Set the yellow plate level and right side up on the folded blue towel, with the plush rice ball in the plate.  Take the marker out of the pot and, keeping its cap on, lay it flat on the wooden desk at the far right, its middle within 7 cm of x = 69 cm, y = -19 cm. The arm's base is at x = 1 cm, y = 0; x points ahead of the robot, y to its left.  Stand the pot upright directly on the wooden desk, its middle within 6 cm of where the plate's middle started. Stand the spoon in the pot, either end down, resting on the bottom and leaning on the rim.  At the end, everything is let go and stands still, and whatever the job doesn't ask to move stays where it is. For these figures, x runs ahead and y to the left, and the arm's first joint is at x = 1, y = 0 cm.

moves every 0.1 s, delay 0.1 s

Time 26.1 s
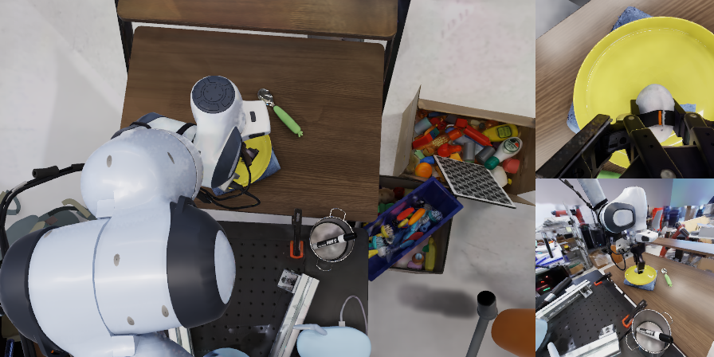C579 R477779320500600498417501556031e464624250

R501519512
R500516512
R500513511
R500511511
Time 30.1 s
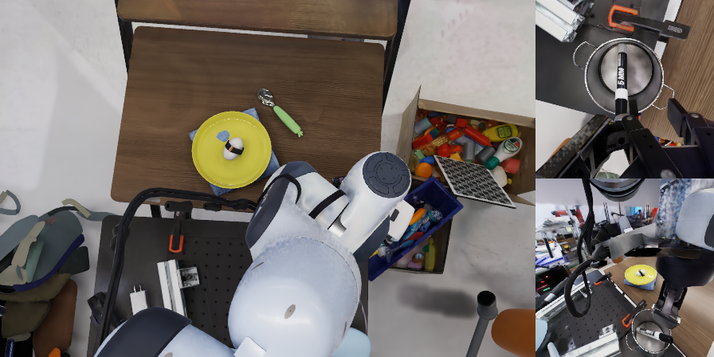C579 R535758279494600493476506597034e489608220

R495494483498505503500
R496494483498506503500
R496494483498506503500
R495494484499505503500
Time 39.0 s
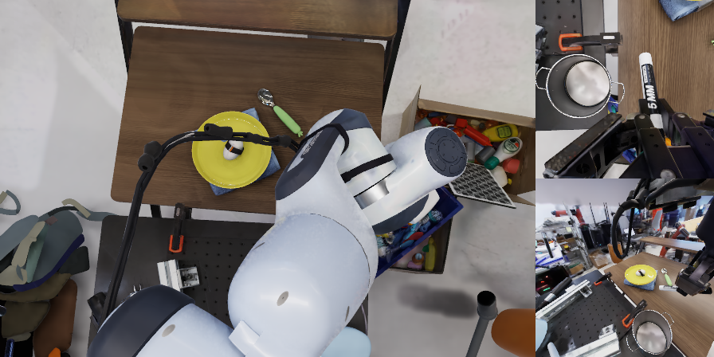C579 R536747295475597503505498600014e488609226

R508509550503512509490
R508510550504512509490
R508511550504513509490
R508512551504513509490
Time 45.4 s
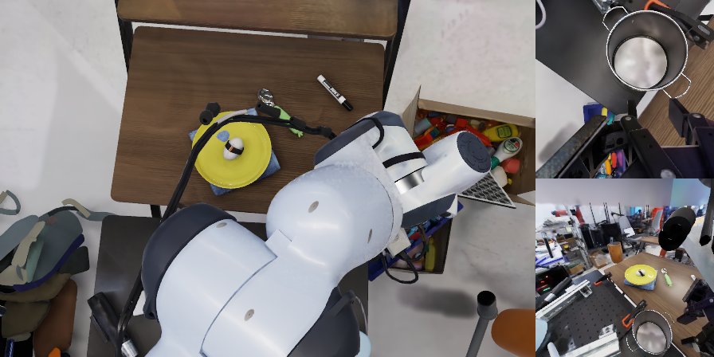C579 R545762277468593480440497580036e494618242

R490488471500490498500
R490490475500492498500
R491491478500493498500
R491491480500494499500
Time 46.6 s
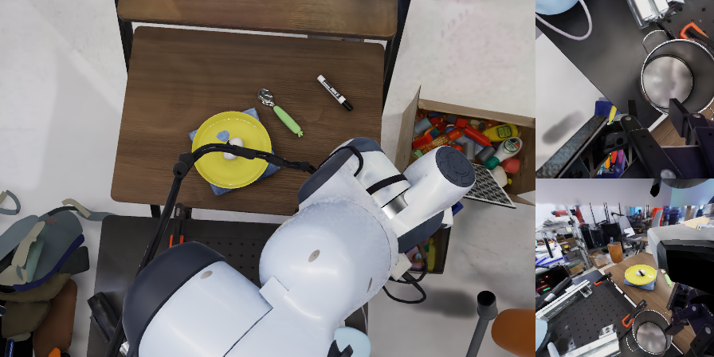C579 R544759268476594475428500570036e492613232

R494495492
R496496495
R497497498
hold
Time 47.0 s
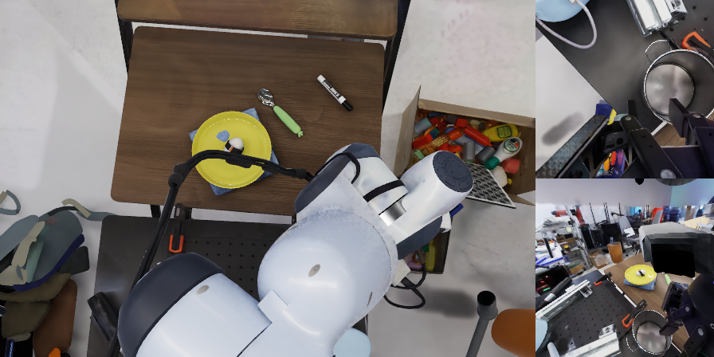C579 R542758266476594476427499569036e492612230

hold
R501501501
R502502500
R502502500
R502502500
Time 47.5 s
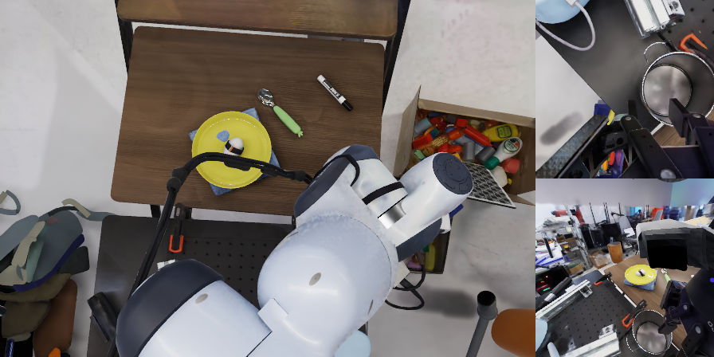C579 R542757266475594476428499569036e492611229

R502502500
R502502500
R502502500
R502502500
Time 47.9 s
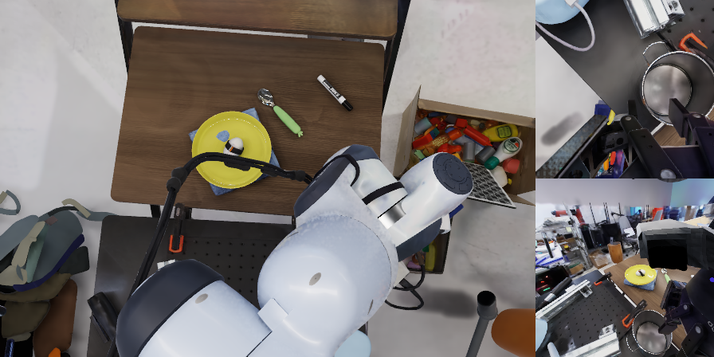C579 R542758266476594476428499569036e492611229

R502502500
hold
hold
R501499502
R500499502
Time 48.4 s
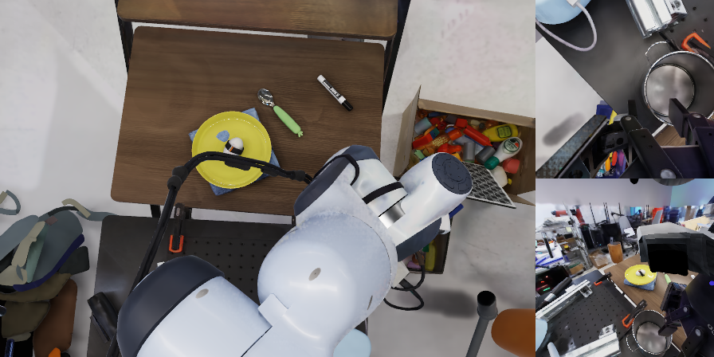C579 R543758266476594475428500569036e492612230

hold
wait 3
R496510497
R493520494
R491528492
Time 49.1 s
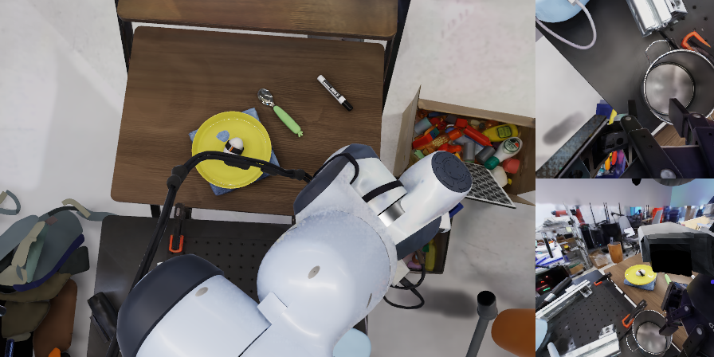C579 R542759266476594475428500569036e492612231

R491534490
R493532490
R495528491
R496523492
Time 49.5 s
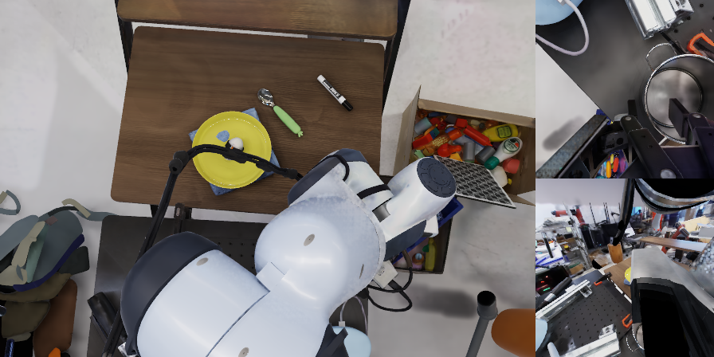C579 R539767264476593473428502570036e492615237

R496520494
R497513495
R498508496
R499504498
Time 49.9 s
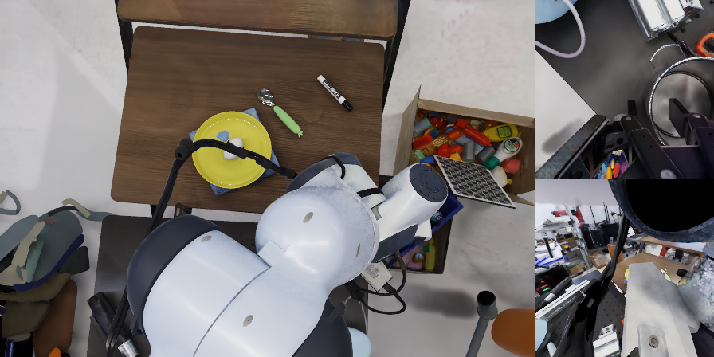C579 R539772263477593473428502570036e492617240

R500502499503500501500
R499502499503500501464
R499502498502500501464
R499501498502500500468
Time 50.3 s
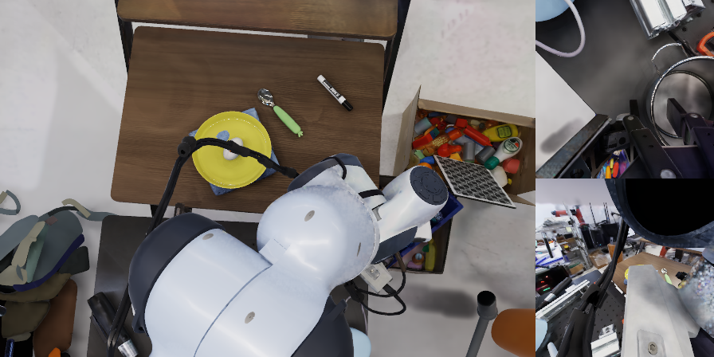C579 R539772262476594474428501570022e492617241

R499500499501500500477
R499499500501500500487
R499499501500500500495
R499499501500500500495
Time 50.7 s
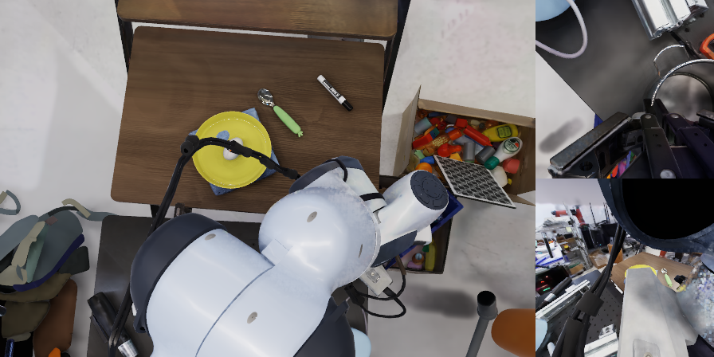C579 R539773262476594475428500570005e493617240

R499499501500500500495
R499499501
R499499501
R499499501
hold
R499488501
R499478500
R497465501
R494454501
R490453502
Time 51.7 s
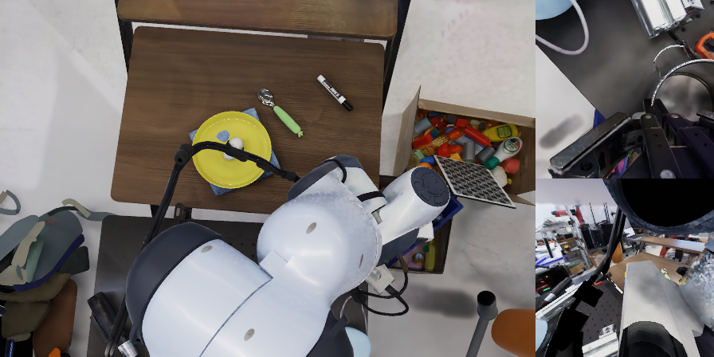C579 R539767263477594475427501568005e492614235

R487456503
R489469500
R492481497
R496490494498502501495
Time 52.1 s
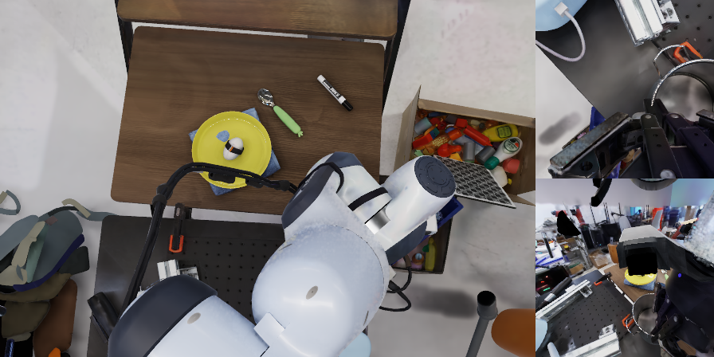C579 R537757266476595477427498569005e491610225

R498495492497502500495
R500497494497501500495
R500498497
hold
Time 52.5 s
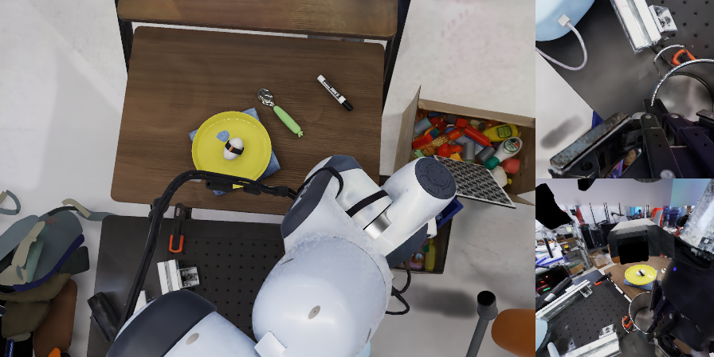C579 R536756264476594475428500570005e491609223

R501499501
R502499501
R502499501
R502499501
R502499502
R502499501
hold
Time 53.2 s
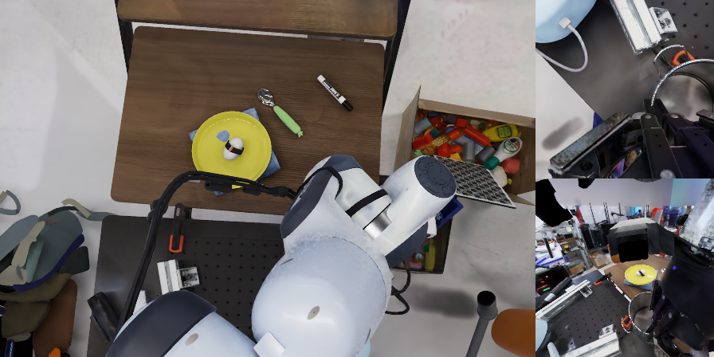C579 R536756264476594475428500570005e491609222

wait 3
R492496507
R483490513
R473484522
R465480528
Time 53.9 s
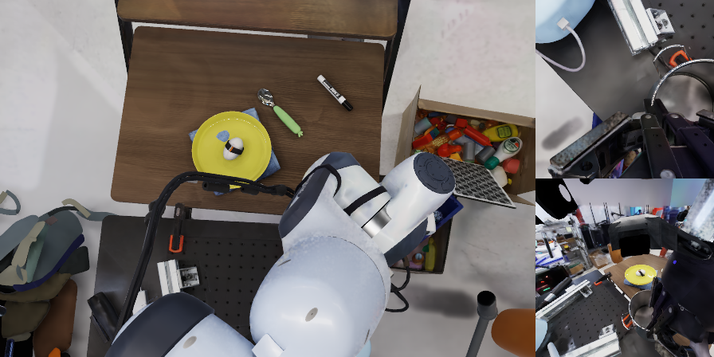C579 R534754266476594474428500569005e491608221

R462478531
R461479530
R461481530
R461483529
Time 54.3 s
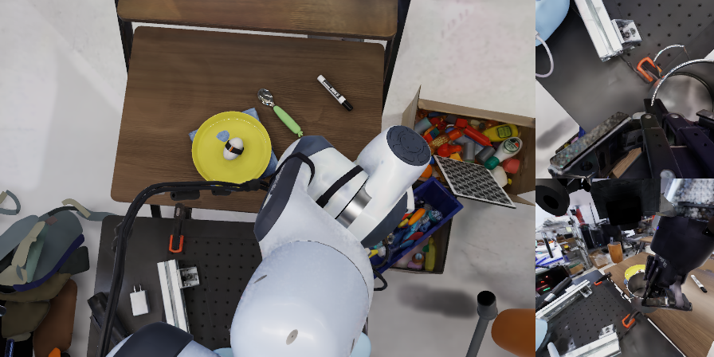C579 R523748275476594475428500569005e489607217

R460485529
R459487530
R459489531
R457492532
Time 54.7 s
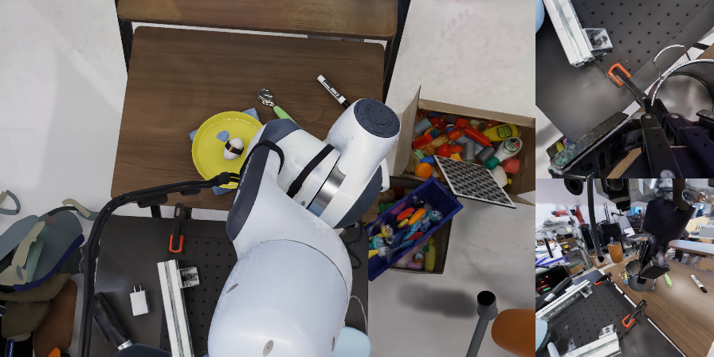C579 R512744283477594474427501568005e487606215

R457494533
R457496533
R457500533
R457503534
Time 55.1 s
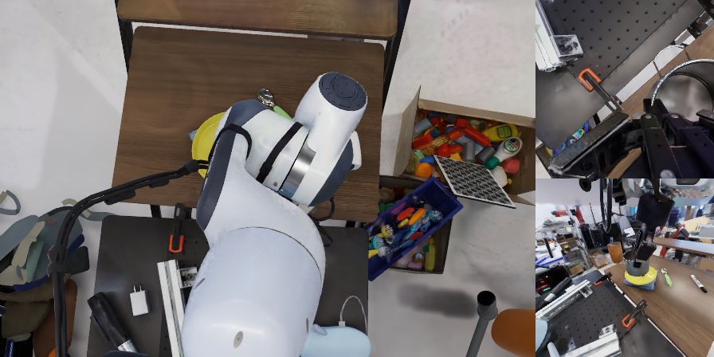C579 R500741292477594476427500569005e485606217

R458506534
R458508534
R458509535
R458509535
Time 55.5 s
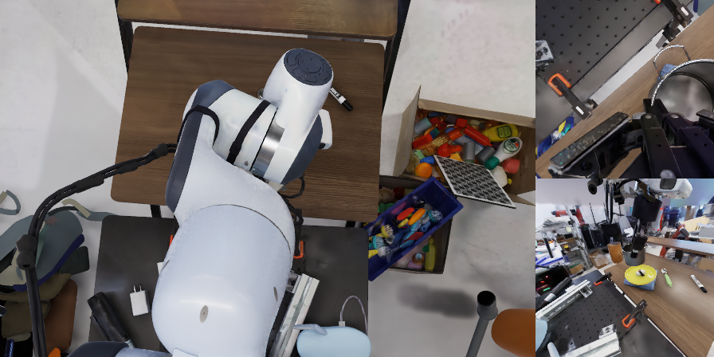C579 R490740299477594476427499569005e482607220

R458509535
R458509535
R458510535
R457511535
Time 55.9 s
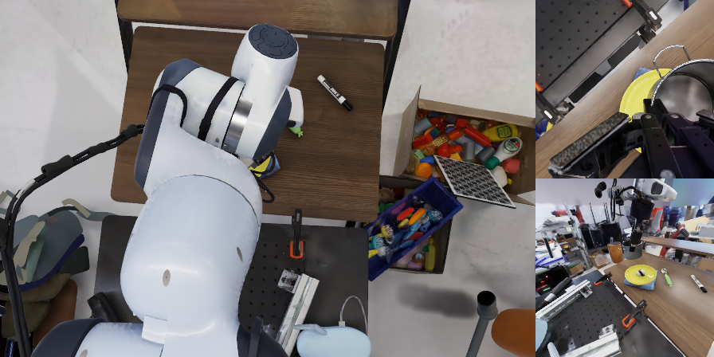C579 R477740309477594476427499569005e478609227

R457513535
R456514535
R457518535
R457521535
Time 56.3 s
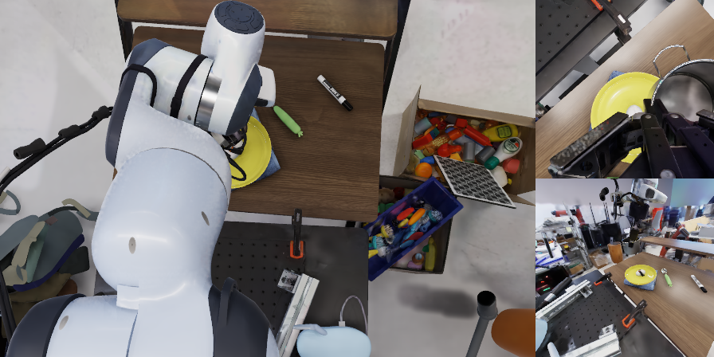C579 R465740318477594476427499569005e473612234

R457524534
R458529533
R458534532
R460536531
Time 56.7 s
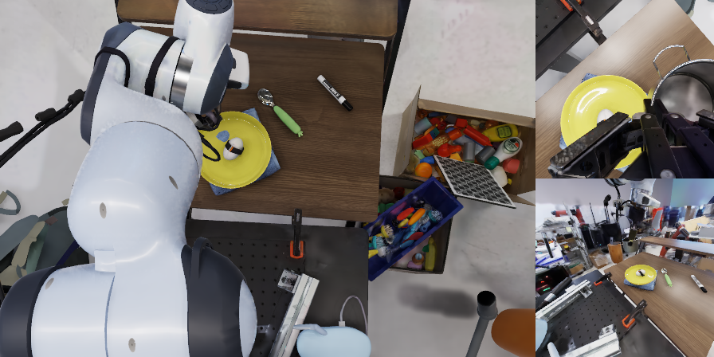C579 R455744327477594476427500569005e468617241

R461541530
R462544530
R463546529
R464548530
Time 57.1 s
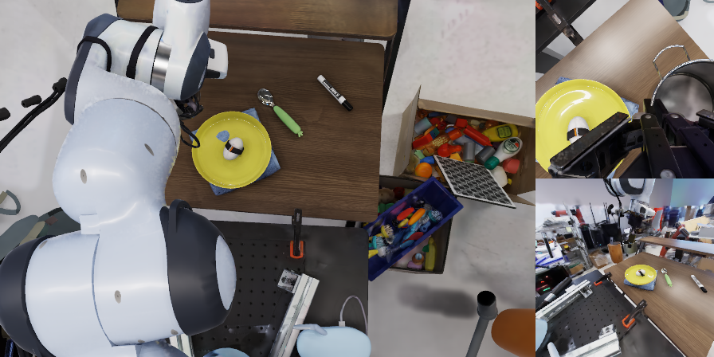C579 R446751333477594475427501568005e464623249

R464549530
R464550530
R468553527
R471556524
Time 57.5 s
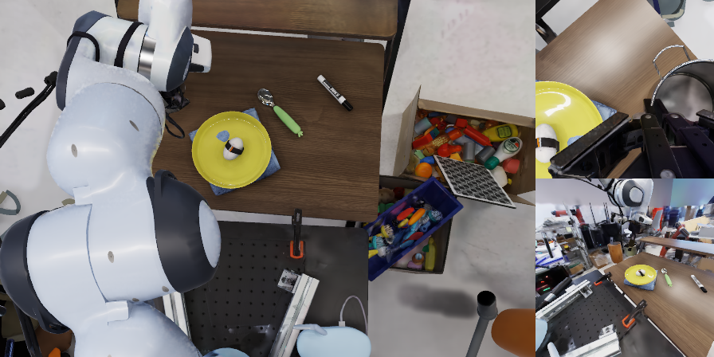C579 R437762340478594474427501568005e459632258

R479553517
R485550512
R489541508501503502495
R491533506501503502495
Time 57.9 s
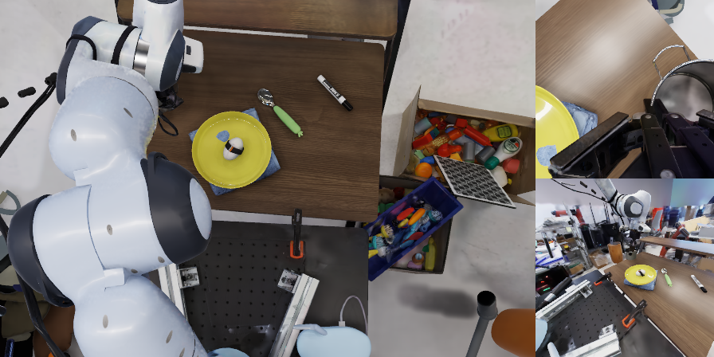C579 R434773343478594474427502568005e456640263

R491527504501502502495
R492524503501502503495
R492520502501502503495
R492518502501502503495
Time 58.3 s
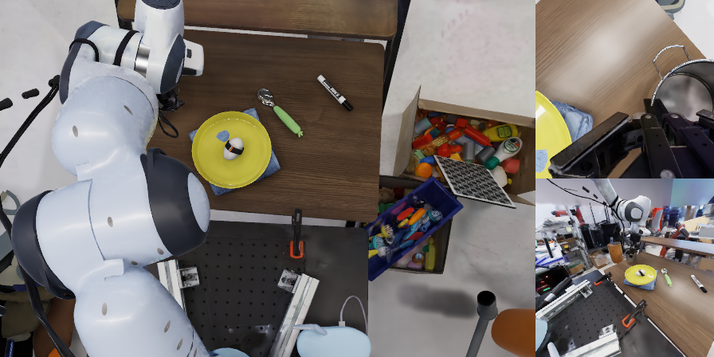C579 R433776344479594474427502569005e455643265

R492516502501502503495
R492515502501502503495
R492515501500502503529
R492515501500502503529
